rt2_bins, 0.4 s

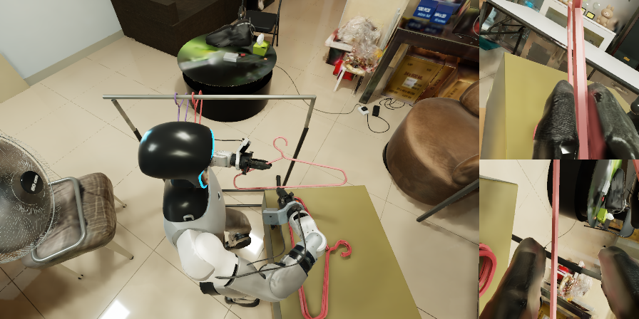R 258 65 880, -12 85 -52, -16 50 85, 34. L 236 172 904, 92 -38 7, -37 -81 46, 7. Camera 73 -269 1584, 8 58 -81, 99 -14 0

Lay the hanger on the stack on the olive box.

0 127 128 129 128 128 128 140 128 128 128 128 128 128 255
